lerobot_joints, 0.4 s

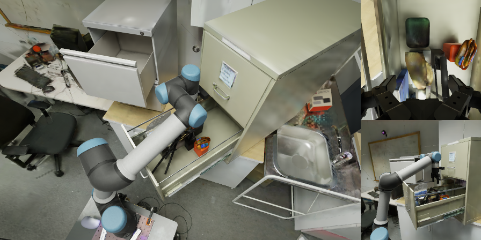R joints -213 -74 52 -66 -90 3, 553 -196 390, -1 1 -100, -59 -81 0, 85. Camera 20 -354 1150, 53 20 -82, 35 -94 0
{"j1.pos": -213.0, "j2.pos": -74.5, "j3.pos": 51.7, "j4.pos": -66.1, "j5.pos": -89.6, "j6.pos": 2.9, "grip.pos": 100}

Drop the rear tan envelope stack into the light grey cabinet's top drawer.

{"j1.pos": -212.3, "j2.pos": -74.5, "j3.pos": 54.2, "j4.pos": -68.1, "j5.pos": -90.1, "j6.pos": 3.6, "grip.pos": 90}
